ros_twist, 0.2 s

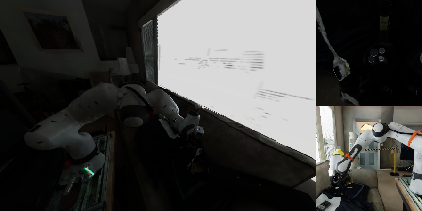R 719 -38 115, 13 6 -99, -6 100 5, 17. Camera 270 -455 794, 31 82 -48, 93 -36 0

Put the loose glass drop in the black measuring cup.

twist: {linear: {x: 0.000, y: 0.002, z: 0.002}, angular: {x: 0.00, y: 0.00, z: 0.00}}
gripper: {position: 0.000}
